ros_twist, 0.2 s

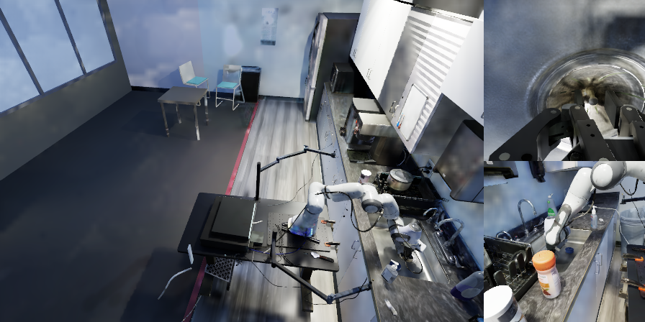R 721 -90 -158, 21 0 -98, 3 100 1, 28. Camera -367 -1227 1500, -9 79 -61, 99 12 0

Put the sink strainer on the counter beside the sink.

twist: {linear: {x: 0.000, y: 0.000, z: 0.000}, angular: {x: -0.01, y: 0.02, z: 0.01}}
gripper: {position: 0.000}
